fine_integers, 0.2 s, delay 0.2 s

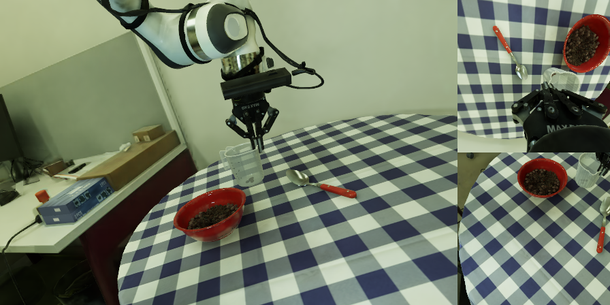R 712 40 114, -7 9 -99, -66 74 11, 4. Camera 149 -384 348, 70 65 -30, 56 -76 -32
71236,3967,11389,11045,-28945,-1652,375

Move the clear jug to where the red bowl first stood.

66784,-6356,13637,5925,-30595,-1581,0
